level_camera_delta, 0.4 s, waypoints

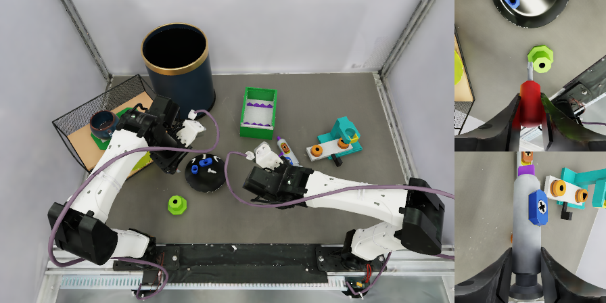R 163 815 363, 17 65 74, 73 -59 35, 32. L -184 773 381, 21 96 17, 67 -2 -74, 22. Camera 965, -3 87 48, 100 3 0

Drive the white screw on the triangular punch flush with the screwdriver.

R520485513493525529468 L463504500501465503478
